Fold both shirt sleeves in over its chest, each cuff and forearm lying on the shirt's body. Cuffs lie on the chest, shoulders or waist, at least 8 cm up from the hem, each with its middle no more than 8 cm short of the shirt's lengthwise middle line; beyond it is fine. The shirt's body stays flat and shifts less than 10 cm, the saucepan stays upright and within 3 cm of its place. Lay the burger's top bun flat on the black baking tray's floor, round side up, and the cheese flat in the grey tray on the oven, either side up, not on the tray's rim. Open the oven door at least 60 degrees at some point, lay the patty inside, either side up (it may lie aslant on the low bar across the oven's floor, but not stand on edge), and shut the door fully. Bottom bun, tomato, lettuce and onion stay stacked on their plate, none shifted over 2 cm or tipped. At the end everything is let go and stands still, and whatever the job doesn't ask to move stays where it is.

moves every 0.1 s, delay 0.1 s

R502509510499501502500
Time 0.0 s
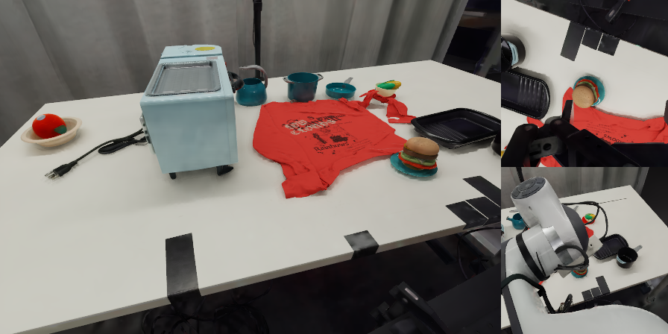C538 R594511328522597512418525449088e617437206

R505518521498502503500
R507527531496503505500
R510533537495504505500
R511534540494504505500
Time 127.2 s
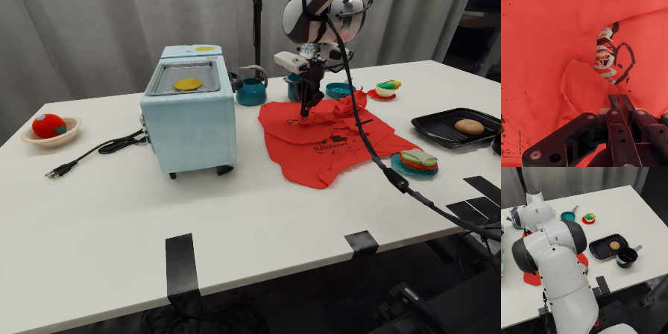C538 R545589430494600498464500593008e578478324

hold
hold
hold
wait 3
R501499498499500500537
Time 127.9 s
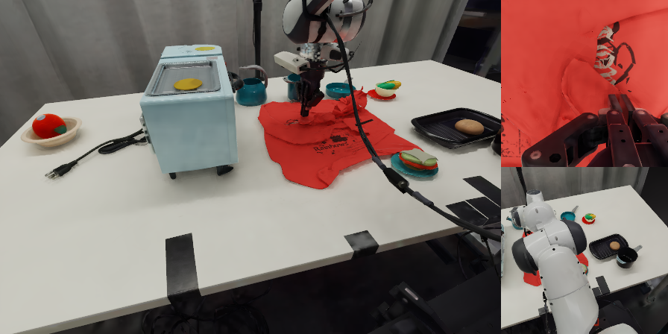C538 R545589430493600498464500593008e578478324

R500499498499500500537
R500499498499500500535
R500499498499500500525
R500499498499500500516
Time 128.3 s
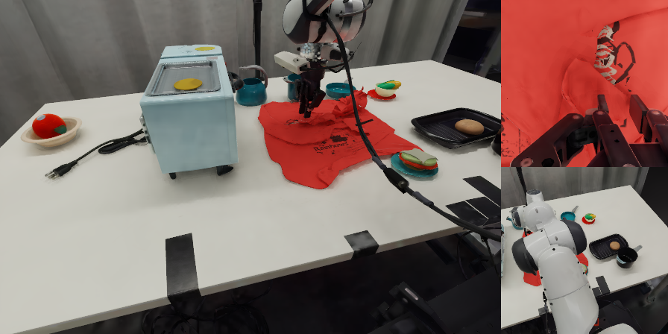C538 R545589430494600498464500593033e578478324

R500499498499500500506
hold
hold
hold
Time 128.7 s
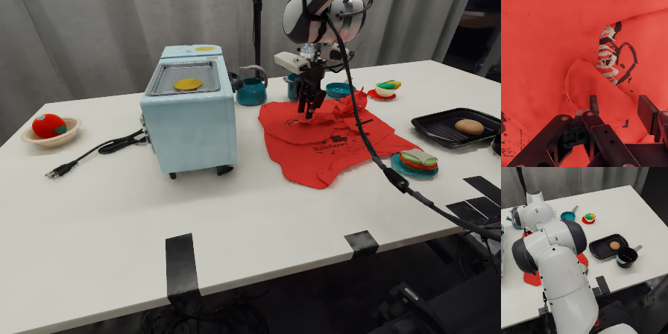C538 R545589430494600497464500593044e578478324

hold
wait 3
R500486501
R500474500
R506454497501499500500
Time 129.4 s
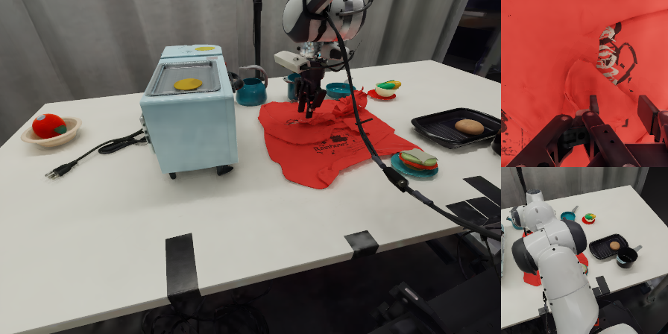C538 R545587430494600497464500593044e578476323

R513439494501498499500
R527434486501494497540
R539435477501491496540
R547440471501490495540
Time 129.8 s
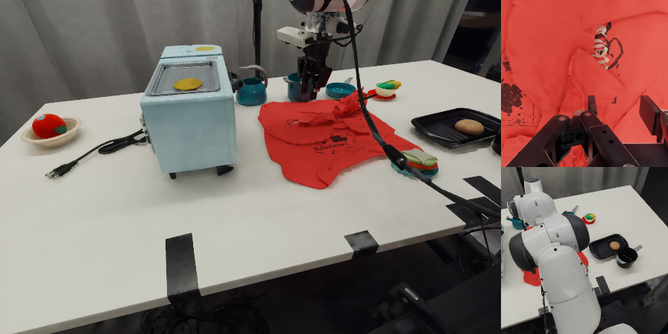C538 R547571430493600498461499592052e580468320

R552444467502489494531
R546453468501490494521
R540462470501491495511
R526478477501494496500
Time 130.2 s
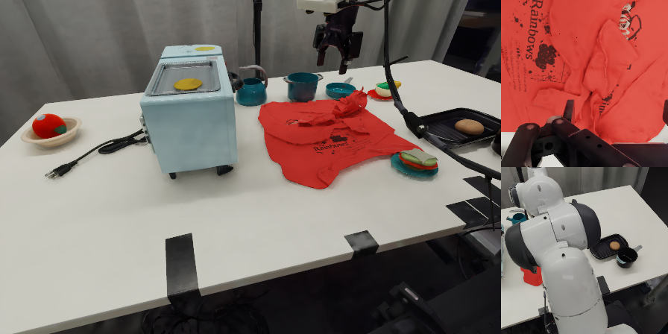C538 R560553424497600499452499588087e584453311

R516492484501496497500
R509501490501497497500
R506505495501498497500
R505505498501498497500
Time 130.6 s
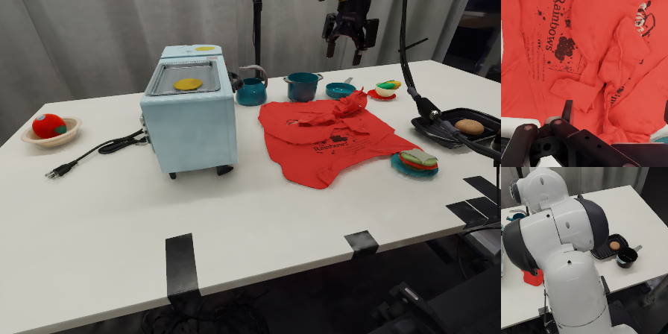C538 R564548420498600499450500586088e586447307

R504504500502499497500
R502502501
hold
hold
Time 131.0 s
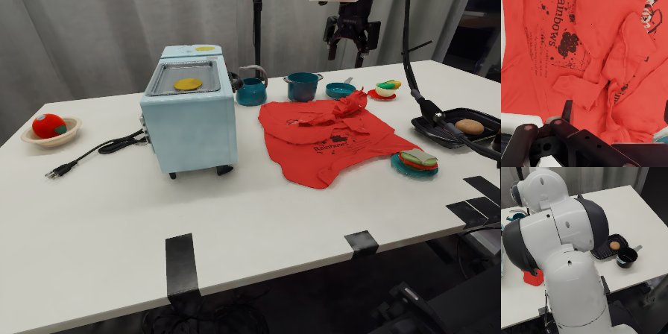C538 R565549419500600499448501586088e586447306

R499499500
hold
hold
hold
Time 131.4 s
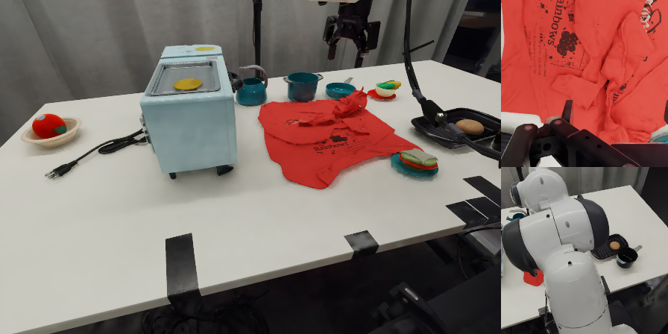C538 R565549419500600500448500585088e586447306

hold
hold
hold
hold
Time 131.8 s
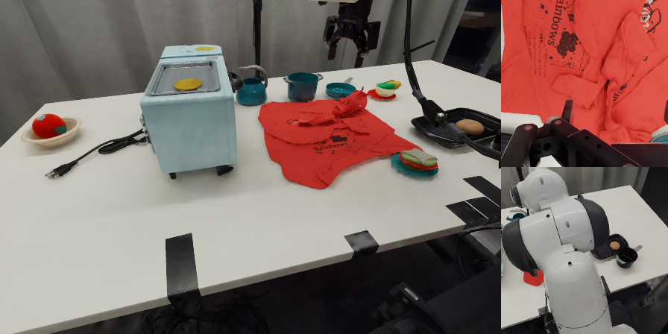C538 R565549419500600500448500586088e586446306

hold
hold
hold
hold
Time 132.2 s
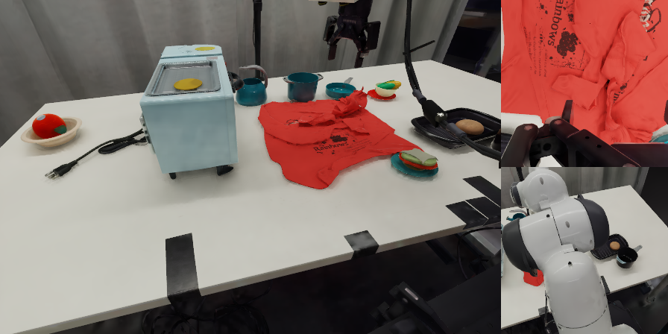C538 R565549419500600500449500586088e586446306

hold
hold
hold
hold
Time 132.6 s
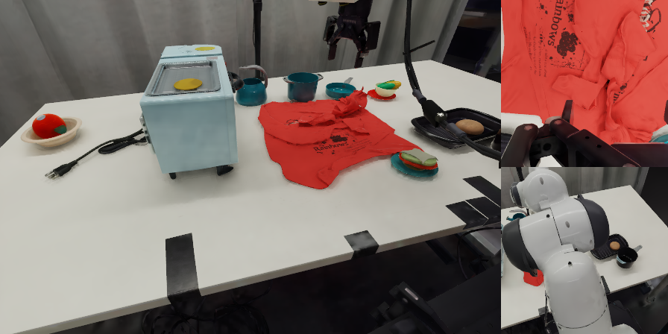C538 R565549419500600500449500586088e586446306

done
